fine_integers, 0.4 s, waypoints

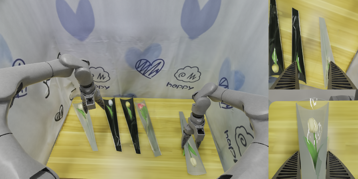R 407 -319 21, -24 -1 -97, 0 100 -1, 80. L 543 257 179, 12 4 -99, -30 95 0, 94. Camera -51 -7 937, 71 3 -70, 4 -100 -1
40700,-31940,2117,-53,-28977,89,7952,54343,25667,17904,-4529,29796,263,9410

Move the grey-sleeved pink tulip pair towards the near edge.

40688,-31950,2114,-45,-28978,108,9314,54332,25661,17899,-4534,29797,254,9463
